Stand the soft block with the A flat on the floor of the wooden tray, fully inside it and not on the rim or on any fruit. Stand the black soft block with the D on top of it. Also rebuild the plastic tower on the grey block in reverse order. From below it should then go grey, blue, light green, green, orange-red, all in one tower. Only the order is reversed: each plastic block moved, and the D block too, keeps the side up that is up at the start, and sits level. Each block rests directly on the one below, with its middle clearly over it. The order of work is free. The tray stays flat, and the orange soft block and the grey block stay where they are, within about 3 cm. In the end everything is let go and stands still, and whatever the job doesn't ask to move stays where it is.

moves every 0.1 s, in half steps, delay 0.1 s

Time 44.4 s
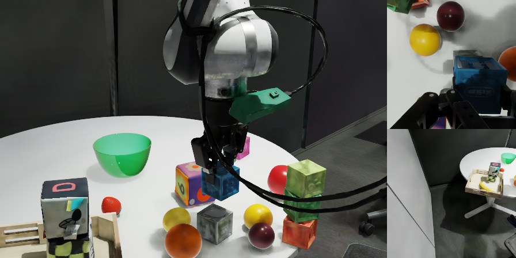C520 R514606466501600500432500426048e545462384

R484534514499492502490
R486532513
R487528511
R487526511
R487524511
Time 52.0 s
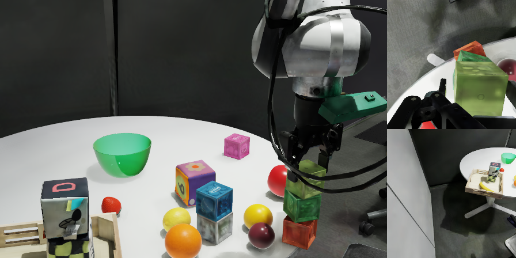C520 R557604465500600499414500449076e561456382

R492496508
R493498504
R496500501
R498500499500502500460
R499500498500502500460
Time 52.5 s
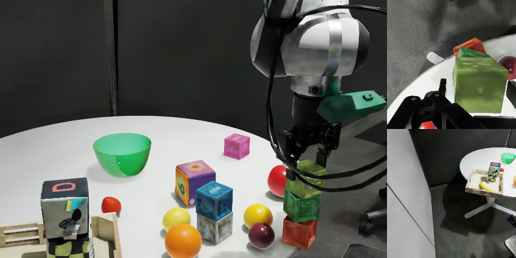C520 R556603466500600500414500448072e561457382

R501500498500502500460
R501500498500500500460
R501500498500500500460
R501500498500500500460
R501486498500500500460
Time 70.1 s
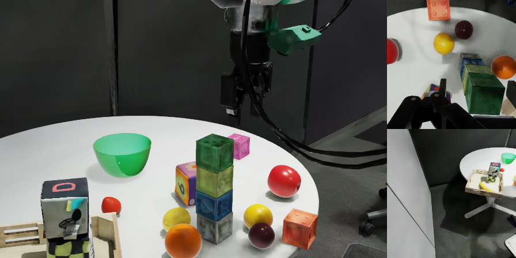C520 R529577466499600499440498420076e567451370

R581556493503494497500
R574562496503492497500
R569568498502492499500
R566574502502494499500
R560584506501494498500
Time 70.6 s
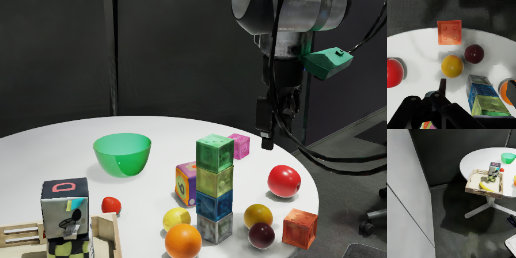C520 R543588462498600499444498417076e568452372

R558592508501494496500
R553596511502494494500
R546602513502496494500
R538600513502496494500
R527594514501496496500
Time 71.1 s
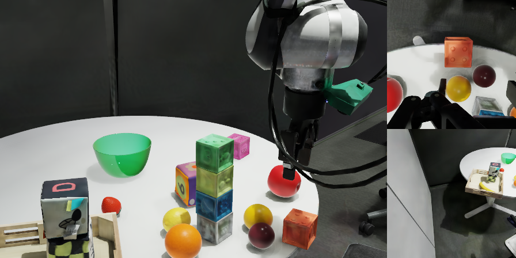C520 R552603461498600499446498416076e563455379

R521582514501496496500
R513570514
R508558517
R501548519
R498540522
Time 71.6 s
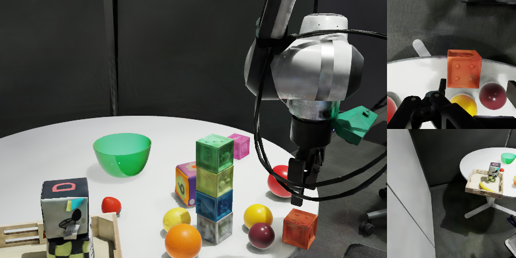C520 R555614460499600500448499415076e557460387

R498536522
R498534522
R499534520
R499536518
R497532518
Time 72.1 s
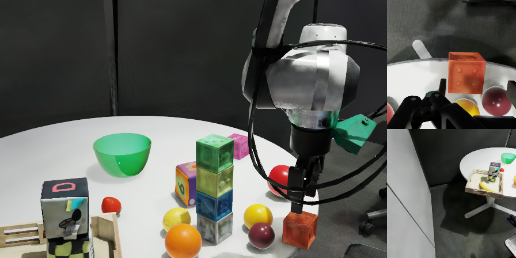C520 R555618461499600500448499415076e556462390

R497526518
R497520520
R495516519
R495516519
R496514515
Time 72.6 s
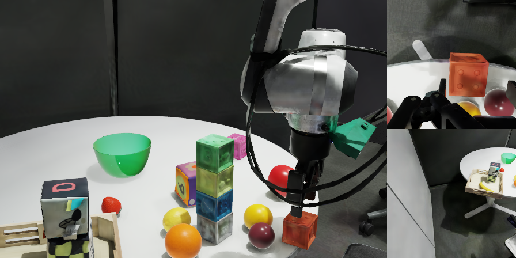C520 R555619462499600500448499415076e555463392

R499512510
R500508506
hold
hold
R499496498
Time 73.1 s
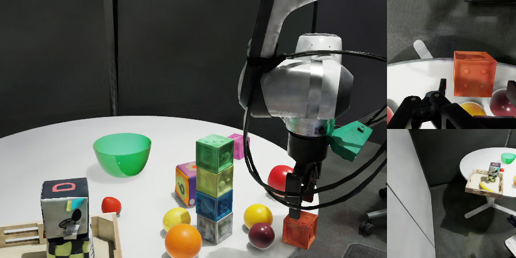C520 R555622463500600500448500415076e554465394

R499496498
R499496498
R499496496
R499496496
R499496496
R499496496
R499496496
R499496496
R499496496
R499496496
R499496496
R501496496
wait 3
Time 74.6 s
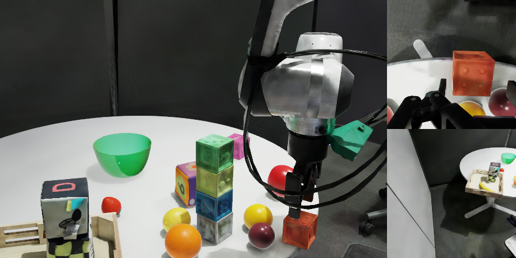C520 R555621463499600500448500415076e554465394

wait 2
R501514502
R501526502
R501552502
R503576503
R505570504
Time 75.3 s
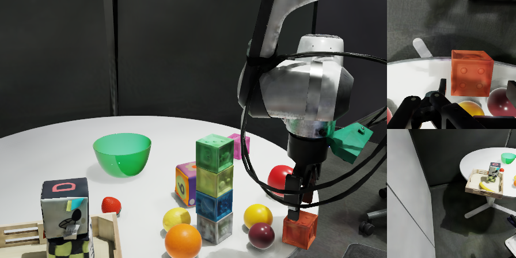C520 R554624462498600501448500415076e554465395

R506556508
R502536515
R499522518
R497516518
R498516516
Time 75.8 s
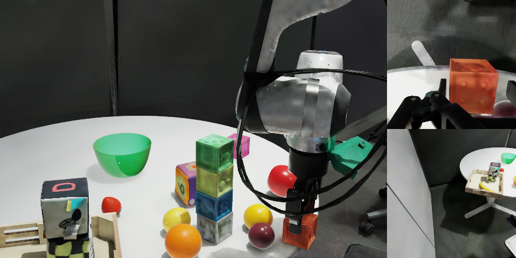C520 R555628462499600500448500415076e553469400

R499516510
R500514506
R499510502498500499460
R499504502498500499460
R498498499500500500460
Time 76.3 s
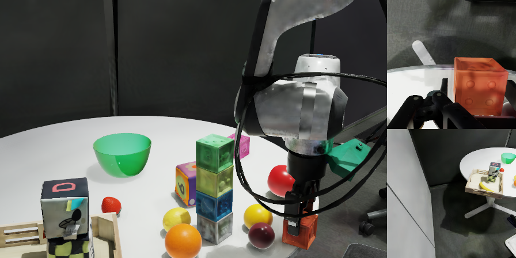C520 R555631463500600500448500415062e553471401

R499494498500500500460
R499494498500500500460
R499496498500500500460
R499482498498500499460
R499468498500500500460
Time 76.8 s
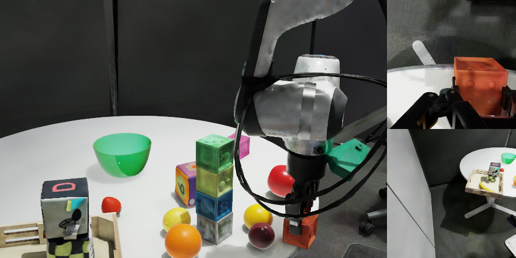C520 R555631463500600500448500415049e553470401

R497428497
R497390495
R491354487498504501490
R486332477497508503490
R476326468495510503490
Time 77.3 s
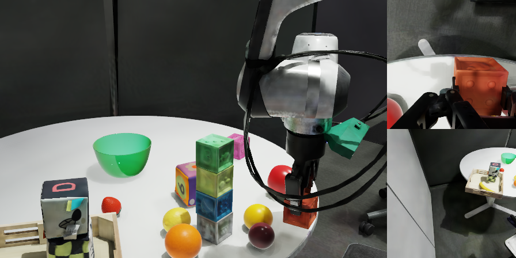C520 R555616468502600502449502414049e556464392

R471328463495512505490
R461334462495512505490
R456342465497512503490
R442352469497512503490
R432360475498512501490
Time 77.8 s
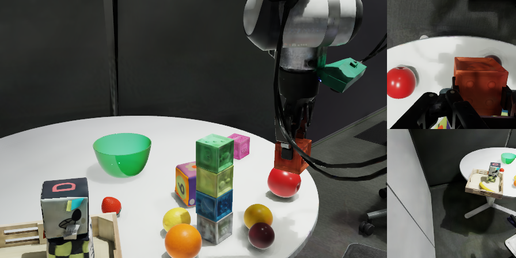C520 R547586467500600501444501417049e567453374

R415376485496512499490
R401390489497512497490
R398424494497510497490
R403452498497510495490
R411474500497510495490
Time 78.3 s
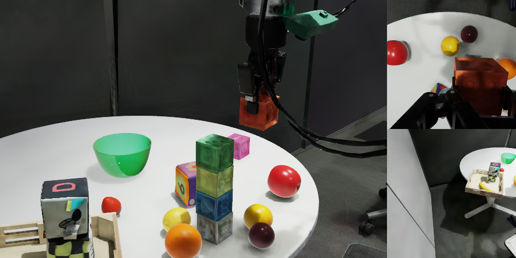C520 R528567467497600501441500420049e572450366

R442490500496510493490
R445510503495508495490
R449522505495508495490
R447528504495506495490
R451528505495506495490
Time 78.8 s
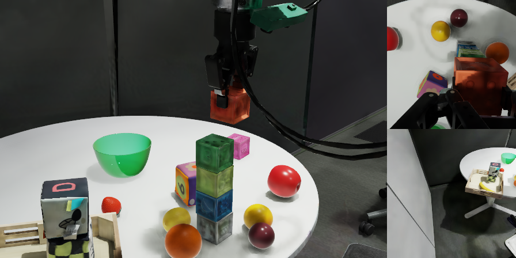C520 R516567467498600501439500421049e567451369

R465530505497506495490
R480530505499506498490
R489530503499506498490
R493526504
R493524504
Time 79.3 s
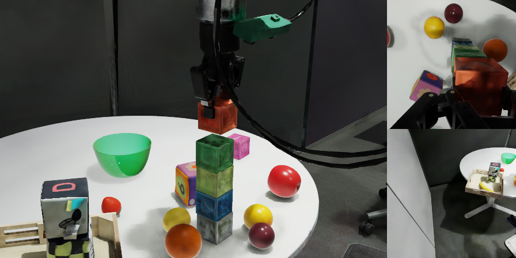C520 R512572467500600499438499421049e562453372

R493522504
R491522504
R493520504
R493516502
R495510503
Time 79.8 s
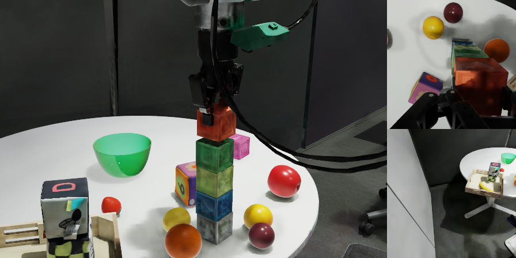C520 R512575467500600499437499422049e560453373

R495506503
R496504501
R496504501
R496504501
R496504501
R496502499
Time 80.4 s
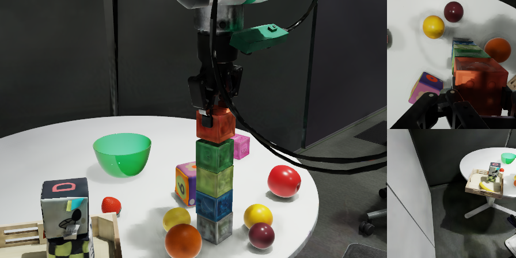C520 R511576468500600499437499422049e559454374

hold
hold
hold
hold
hold
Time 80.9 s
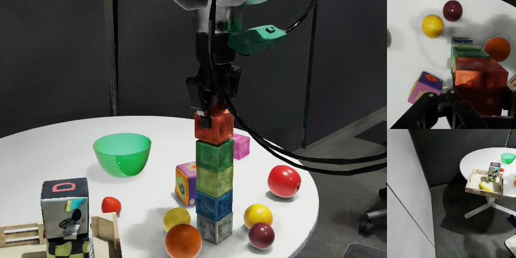C520 R511576468500600499437499422049e559454374

hold
R502500501500500500539
R502500501500500500539
R502500501500500500539
R502500501500500500531
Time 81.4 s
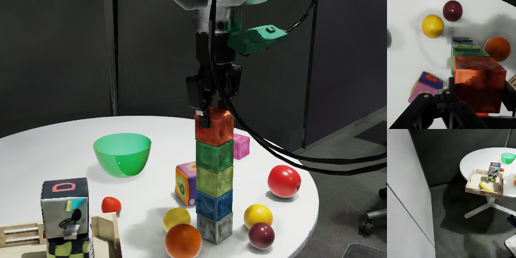C520 R511576468500600499437499423067e559454374

R502500501500498500521
R500498500500498500511
R500486500
R500474500
R500438500
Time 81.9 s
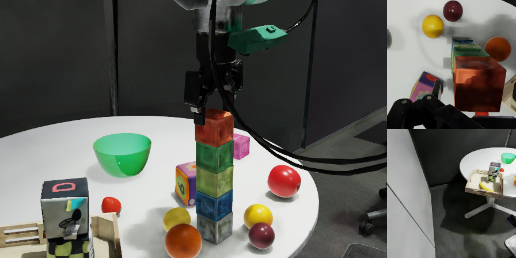C520 R511576468500600500437500423088e560453373

R503404497
R507384491
R510374488
R513408485
R514444485
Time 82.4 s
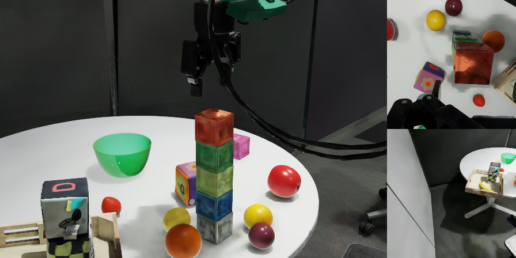C520 R509559469498600501437499422088e564452370

R514476485497500495500
R514492487496500493500
R513496489496500493500
R508494492
R505492495
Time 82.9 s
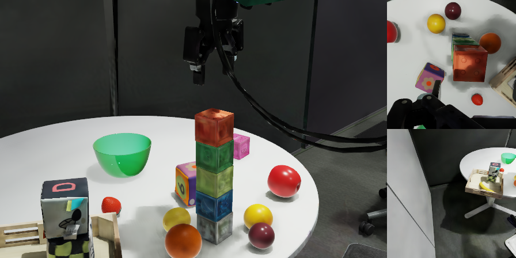C520 R511557468500600500437500422088e566451368

R502492499
R501494498
hold
hold
hold
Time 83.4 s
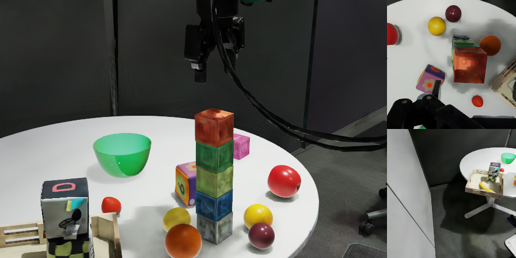C520 R511556468501600499437500422088e566451368

hold
hold
hold
hold
hold
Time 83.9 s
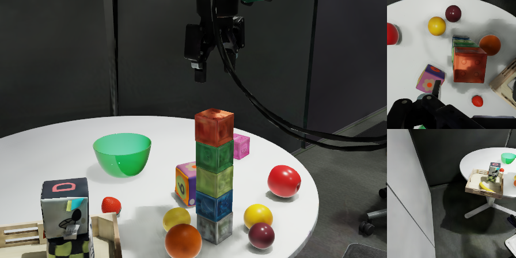C520 R511556468500600499437500422088e566451368

hold
hold
hold
hold
hold
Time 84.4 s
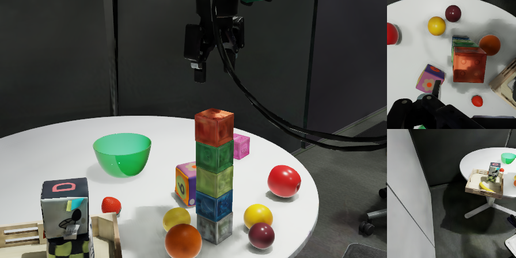C520 R511556468500600499437500422088e566451368

hold
hold
hold
hold
hold
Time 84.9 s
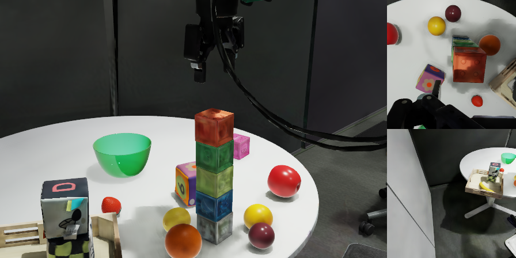C520 R511556468500600499437500422088e566451368

done
